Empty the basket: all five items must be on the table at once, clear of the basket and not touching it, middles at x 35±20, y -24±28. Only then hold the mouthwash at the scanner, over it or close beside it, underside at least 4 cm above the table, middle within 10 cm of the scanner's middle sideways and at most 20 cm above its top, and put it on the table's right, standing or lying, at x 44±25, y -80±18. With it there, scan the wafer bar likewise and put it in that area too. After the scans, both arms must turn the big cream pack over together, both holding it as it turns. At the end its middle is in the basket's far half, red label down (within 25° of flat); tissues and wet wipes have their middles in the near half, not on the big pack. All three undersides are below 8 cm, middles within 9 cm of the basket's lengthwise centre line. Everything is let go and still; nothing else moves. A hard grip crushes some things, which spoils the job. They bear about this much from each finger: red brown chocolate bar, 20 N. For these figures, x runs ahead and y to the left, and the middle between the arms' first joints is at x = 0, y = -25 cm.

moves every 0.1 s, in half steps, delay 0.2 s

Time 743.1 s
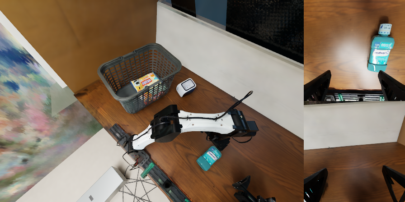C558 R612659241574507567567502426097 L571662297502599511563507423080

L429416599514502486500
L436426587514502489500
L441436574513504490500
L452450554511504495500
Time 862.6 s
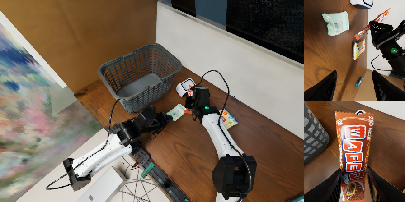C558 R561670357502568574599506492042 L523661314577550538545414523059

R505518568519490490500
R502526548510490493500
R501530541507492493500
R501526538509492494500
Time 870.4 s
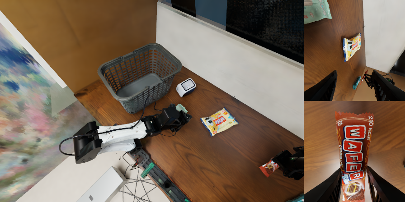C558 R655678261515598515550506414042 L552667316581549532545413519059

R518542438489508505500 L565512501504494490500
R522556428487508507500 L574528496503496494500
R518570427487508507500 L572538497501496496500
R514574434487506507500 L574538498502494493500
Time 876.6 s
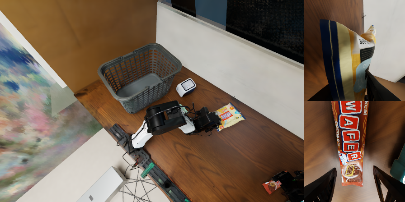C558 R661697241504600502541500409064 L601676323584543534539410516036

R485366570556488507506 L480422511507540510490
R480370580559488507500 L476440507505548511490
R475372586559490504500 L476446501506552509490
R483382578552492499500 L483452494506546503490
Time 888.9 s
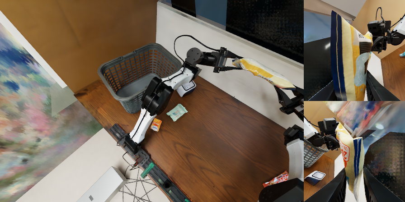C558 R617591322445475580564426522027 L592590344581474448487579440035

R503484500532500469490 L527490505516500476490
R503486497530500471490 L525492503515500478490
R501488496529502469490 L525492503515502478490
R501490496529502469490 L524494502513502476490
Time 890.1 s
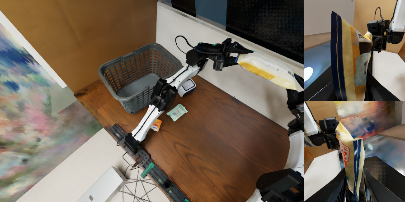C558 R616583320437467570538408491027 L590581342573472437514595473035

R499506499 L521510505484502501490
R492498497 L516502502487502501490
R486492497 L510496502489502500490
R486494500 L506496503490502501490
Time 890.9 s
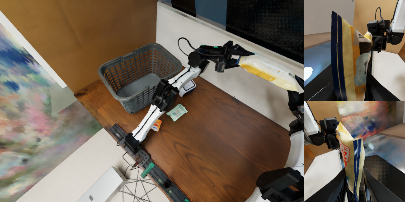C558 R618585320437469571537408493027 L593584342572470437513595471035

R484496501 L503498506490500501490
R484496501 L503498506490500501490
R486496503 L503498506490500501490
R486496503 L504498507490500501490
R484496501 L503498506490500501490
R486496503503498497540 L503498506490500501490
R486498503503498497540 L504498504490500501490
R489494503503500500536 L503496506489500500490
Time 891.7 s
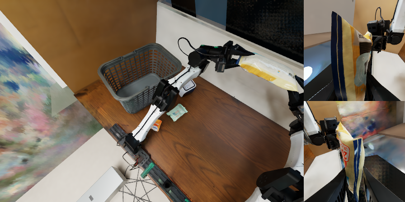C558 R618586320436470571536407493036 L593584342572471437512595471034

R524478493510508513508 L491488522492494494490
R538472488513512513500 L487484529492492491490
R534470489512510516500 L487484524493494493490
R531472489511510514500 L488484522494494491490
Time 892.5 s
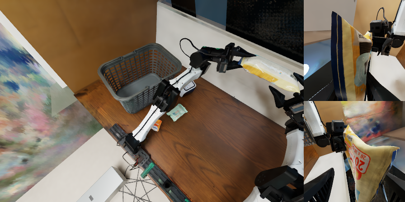C558 R616589321436473572536407497072 L595586343573468440509592462034

R542462437516548488500 L433452517523462486490
R532484433519548482500 L418428504530460485490
R528512434516546482500 L411424500534460489490
R524540438510542487500 L405432500535462494490
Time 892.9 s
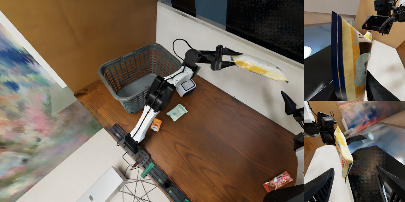C558 R623587311454472584537408489072 L590591355586469459510589456034

R518548441507538490500 L404442498535464499490
R512540452506530492500 L420452492534474501490
R506538452506526492500 L421456482534478503490
R502544448507524493500 L418462479531480506490
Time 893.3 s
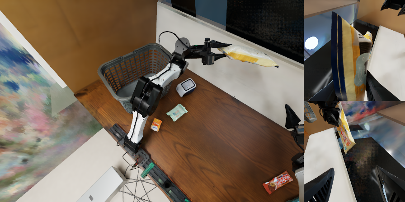C558 R626596301471472592532407482072 L577586362594474479516591461034

R501550446504522496500 L413464476530480508490
R499554448503522497500 L408458474532480508490
R495556446503522497500 L409458469531482509490
R494556445503522497500 L410462467531484512490
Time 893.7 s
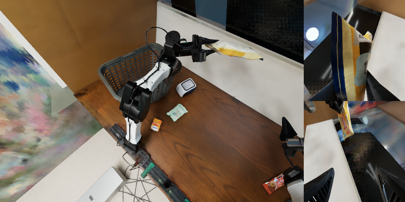C558 R625605291482471594527407476072 L565585367598482496516592464034

R498538460501516499500 L434464461530494508490
R502516482501510499500 L434468458530496508490
R501500496 L429478461524494513490
L414482463521490516490
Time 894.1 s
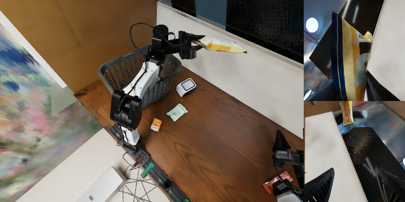C558 R624613284490471595524406474072 L553583370599487511516594469034

L438470457527500510490
L443466450528502509490
L440476449521500513490
L423480455518496516490
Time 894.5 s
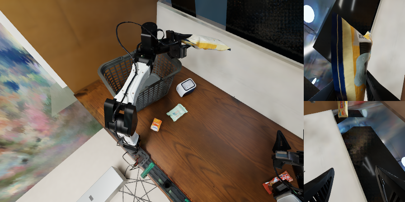C558 R625612284491471595523406473072 L541585373597495525513595470034

L419476453522494517490
L423472452524496516490
L433466451527498516490
L436464451525500517490
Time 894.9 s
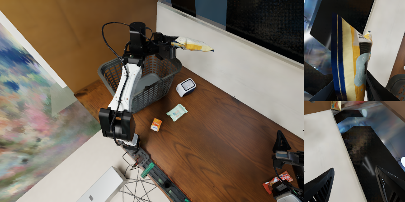C558 R625612284491470595523406473072 L525590376591507541509593465034

L439462451524500519490
L449450450528504517490
L453448451529504519490
L456454454527504519490
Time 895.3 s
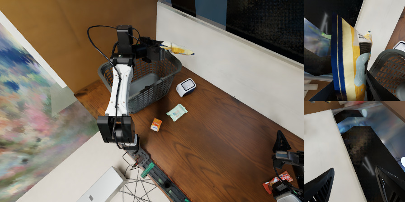C558 R625612284491470595523406473072 L509596379581521555505591459034

L470452457527510516490
L475462466522510517490
L479470476517512517490
L490472481515516513490
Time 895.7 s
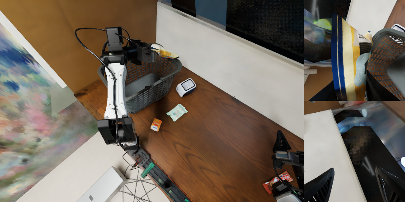C558 R625612284491470595523406473072 L496601378568535564497589455034

L497488500513518513490
L506502509507518513490
L513494507508520509490
L521498513510520507490
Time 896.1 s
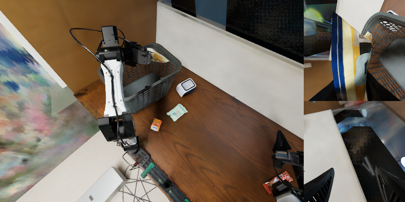C558 R625612284491470595523406473072 L490609381560548564489584447034

L532500519508522506490
L538502519506524503490
L548510523504526501490
L556512526504528499490
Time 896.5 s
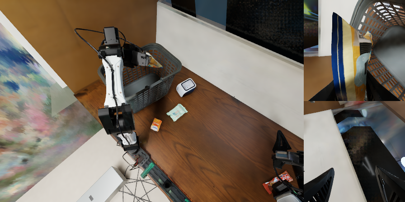C558 R625612284491470595523406473072 L486618386552558563483579441034

L560514528506528497490
L559492518509526492490
L561494517510526490490
L565504518509526489490
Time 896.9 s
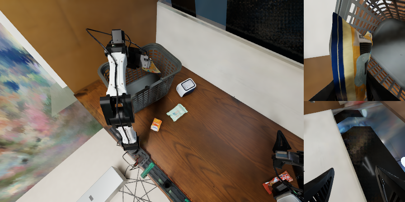C558 R625612284491470595523406473072 L488629392547567557476572435034

L569524522506528489490
L565524512502526484490
L564536505499526484490
L565538507502526484490
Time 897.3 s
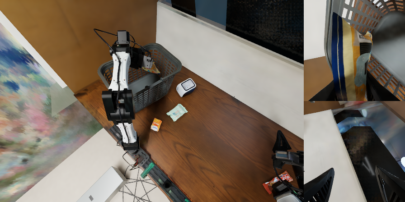C558 R625612284491470595523406473072 L490636397545570556472571435034

L569542505503526483490
L566532500502526482490
L560524493500524480490
L555512488503524477490
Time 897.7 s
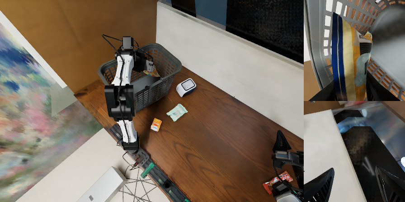C558 R625612284491470595523406473072 L492647400543572555470568434034

L555508488506524477490
L555506485505524476490
L555498485505524476490
L557490487505524476490
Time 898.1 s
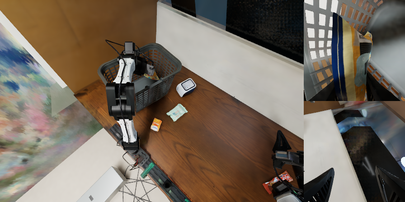C558 R625612284491470595523406473072 L491654401542573554469568433034

L557486487506524477490
L557488487507524476490
L557490487505524476490
L558486485505526476490
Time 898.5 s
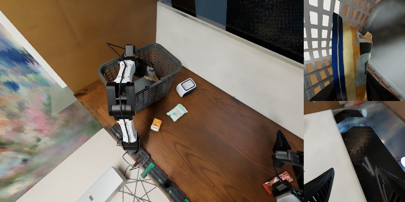C558 R625612284491470595523406473072 L491657401542573554469568433034

L558478488506526475490
L557478487505526476490
L558476485505526476490
L558476485505526476490
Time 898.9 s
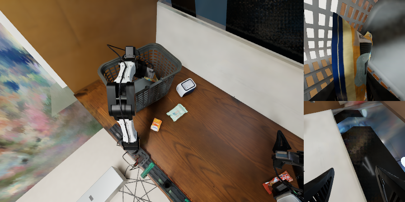C558 R625612284491470595523406473072 L491658401542573555469568433034

L558476485505526476490
L558476485505526476490
L555478485505524476490
L551478487505522476490
L541478488502520479490
L533480488502516482490
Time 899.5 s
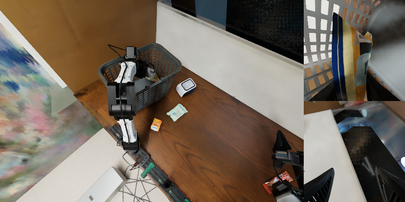C558 R625612284491470595523406473072 L494658400546571554468569435034

L527482491502514484490
L521484493502510487490
L514486495502506490490
L509490497500504494490
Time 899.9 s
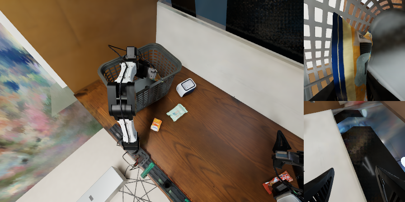C558 R625612284491470595523406473072 L498656399553568551469571437034

L504492499
L501494501
L499496501
L499496501
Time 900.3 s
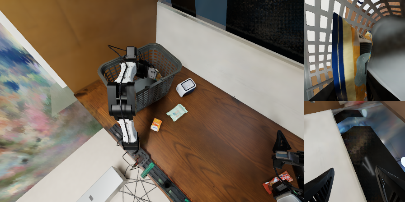C558 R625612284491470595523406473072 L499656399555567550470572438034

L499494501
L497494503
L499494504
L499494504
L499494504
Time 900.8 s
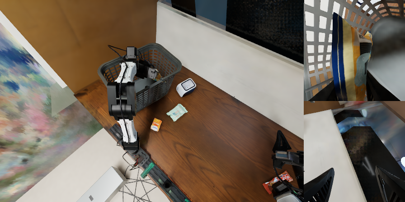C558 R625612284491470595523406473072 L499656398555567550470572437034

L499494504
L501502507504498501490
L503514509
L503526506500494506514
L501540499493492507505
L496546490487488510518
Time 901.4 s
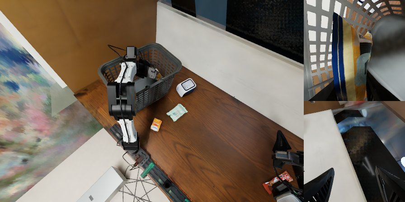C558 R625612284491470595523406473072 L499655400554566552469574440035

L480554483480484511512
L468562478477480514523
L461568471476478515516
L457576470474478517523
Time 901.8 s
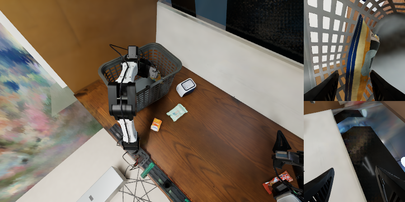C558 R625612284491470595523406473072 L499656400552567553469572438065

L454586464474478517516
L454592464474478517519
L452596465476476515512
L447600465479478515506
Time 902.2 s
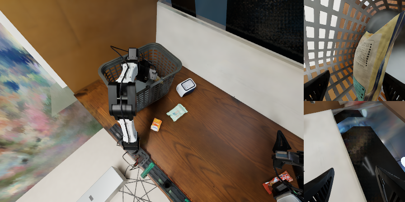C558 R625612284491470595523406473072 L496663398545574550469565431093

L441608462480478514500
L448600461480482511500
L454598461481484510500
L462592464484486510500
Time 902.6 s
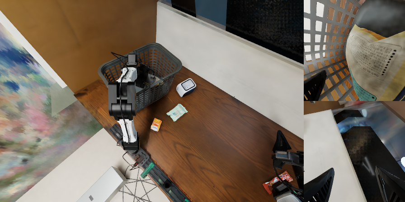C558 R625612284491470595523406473072 L491672395540577549471562427096

L465594464481486510500
L471584464480488508500
L468576461481490507500
L467572457483490505500
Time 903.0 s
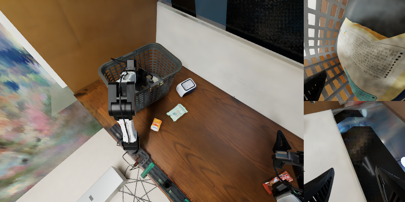C558 R625612284491470595523407473072 L489678394537578550472561426096

L467570454484490507500
L471562456484492507500
L477552461487494507500
L475542463489496505500
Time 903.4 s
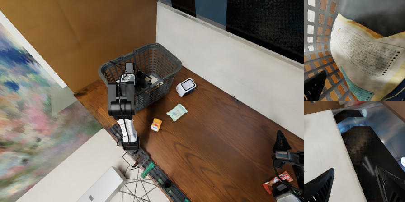C558 R625612284491470595523407473072 L486683391536579549474559423096

L474540461489496505500
L472536460490496507500
L477534459489496505500
L482530462490496504500
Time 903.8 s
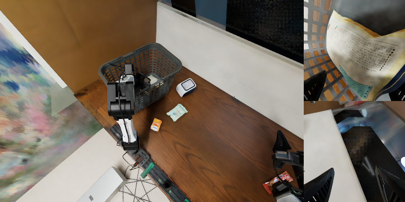C558 R625612284491470595523407473072 L484684390535580548474558423096

L486526466491496506500
L488526467493498504500
L488526467493498504500
L488526467493498504500
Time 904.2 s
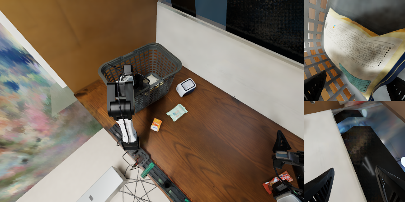C558 R625612284491470595523407473072 L483685390535580548474558422096

L489520477493498504500
L493512487496498504500
L492512491
L493512493
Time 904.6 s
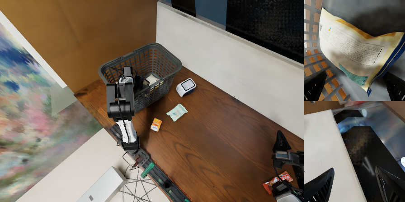C558 R625612284491470595523407473072 L483686387535581547474556421096

L493508496
L497506497
L499504499
hold
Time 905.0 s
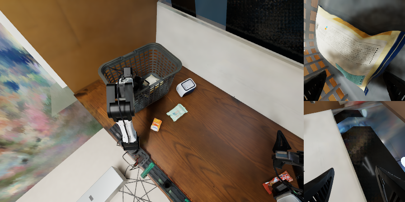C558 R625612284491470595523407473072 L482687386533582546474555421096

hold
hold
L494482491
L488460484
L489418494
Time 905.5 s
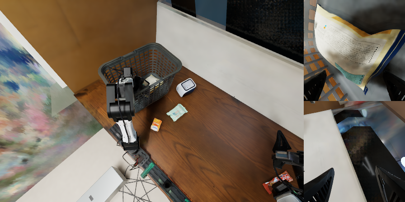C558 R625612284491470595523407473072 L482688385533583544474553419096

L494382511510500499500
L498350535516496496500
L498336547516488493500
L505334540512480486483
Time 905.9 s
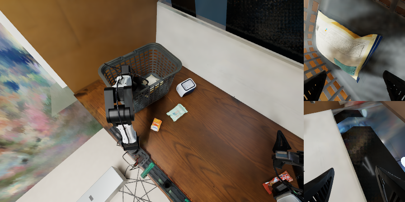C558 R625612284491470595523407473072 L480676380533586540475549416096

L512334530507470482483
L525336515505464476492
L535334505503458475500
L550342488500454472500
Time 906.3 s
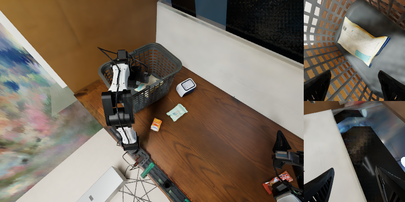C558 R625612284491470595523407473072 L480653383532584544487550414080

L556350477498452472500
L560364461495450472500
L562376452493446470500
L556402446492450472500
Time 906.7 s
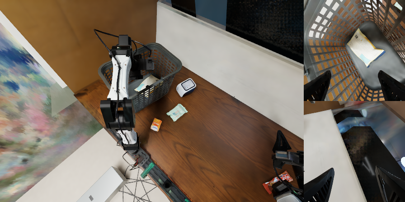C558 R625612284491470595523407473072 L489631377533582546510546412080

L550422446492452474500
L540442453492456477500
L540456450489458480500
L539464443486460480500
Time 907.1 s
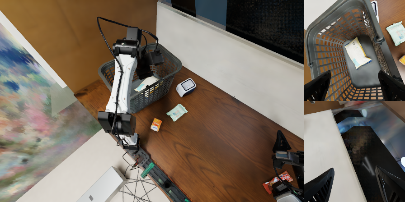C558 R625612284491470595523407473072 L498620366532582547532537413080

L538468447489464483500
L535476444489462483500
L535486441486462483500
L529494444486464486500
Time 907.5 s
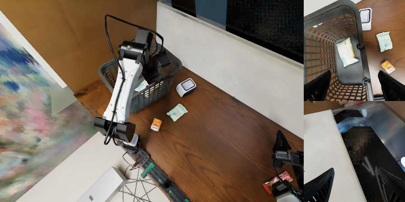C558 R625612284491470595523407473072 L505618356531585543547527416080

L525514442482464487500
L525534442476462490500
L521536449478464491500
L518542452476462493500
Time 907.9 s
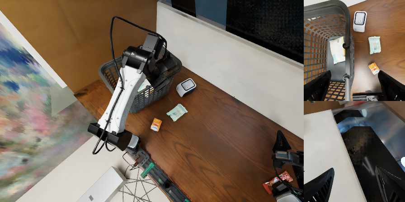C558 R625612284491470595523407473072 L510619344530586540558516420080

L514550451476460495500
L512548455477464497500
L506556463477462500500
L502566468477462502500
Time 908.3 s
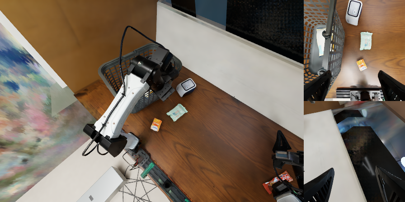C558 R625612284491470595523407473072 L514627335527591532569505428080

L502564473479464504500
L500566480480466505500
L500570486483466505500
L497574486481466507500
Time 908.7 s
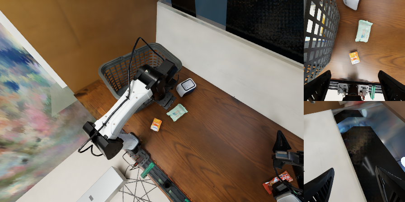C558 R625612284491470595523407473072 L513639329519595523579498439080

L495578489483468508500
L494578491483468508500
L493582493484470510500
L497556497490478507500
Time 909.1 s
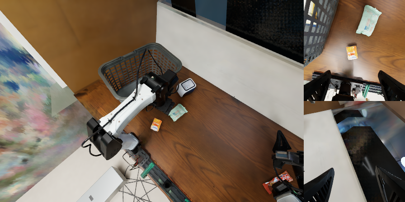C558 R625612284491470595523407473072 L511652326511598513587497451080

L496558499489480508500
L496570501489480508500
L493588498483478511500
L494566497486482508500
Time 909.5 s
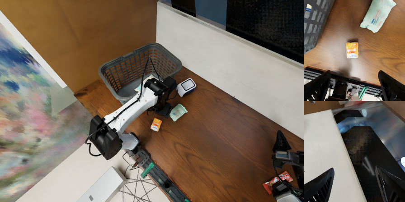C558 R625612284491470595523407473072 L510663325507599508592497460080

L494564500489482508500
L497568503491484506500
L493576501490484507500
L493560498490486507500
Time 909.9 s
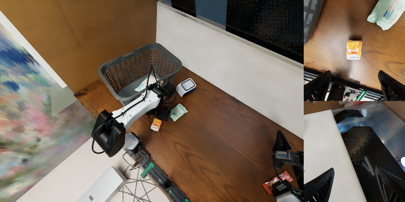C558 R625612284491470595523407473072 L509674324502600503594499466080

L497550500493490504500
L501544501496492501500
L501542501496494501500
L500536500496494501500
